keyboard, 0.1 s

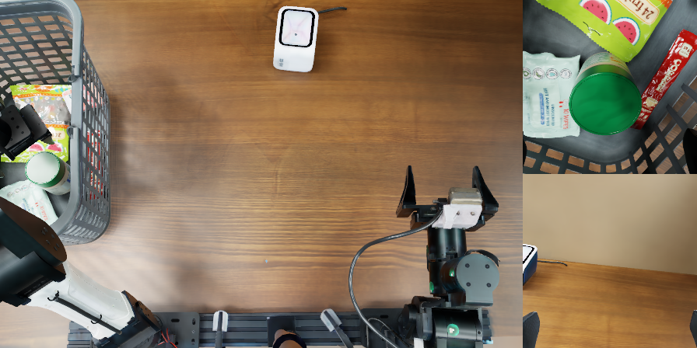R 297 704 219, 7 -1 100, 98 -17 -7, 101. L -424 734 266, 1 100 1, 83 -1 56, 96. Camera 904, -1 95 30, 100 1 0

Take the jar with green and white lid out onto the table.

L> f3 x1
